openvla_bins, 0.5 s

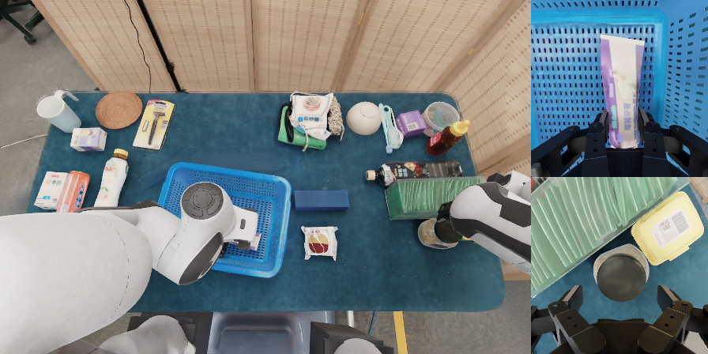R 482 129 715, 0 35 94, 83 52 -20, 84. L -107 161 778, -1 38 93, -15 92 -37, 31. Camera 839, 0 -37 -93

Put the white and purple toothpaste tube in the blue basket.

128 135 145 128 128 128 242 128 133 139 128 128 128 16
